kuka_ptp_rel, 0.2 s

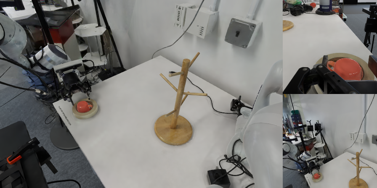R joints 58 76 -16 -64 -25 74 -31, 442 227 56, -12 -97 -22, -99 12 2, 71. Camera 297 -410 631, 46 58 -67, 78 -62 0

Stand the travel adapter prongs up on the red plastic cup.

PTP_REL {A1 0.49, A2 -4.43, A3 -1.37, A4 -5.11, A5 -0.73, A6 2.10, A7 4.40}
GRIP(86.8)
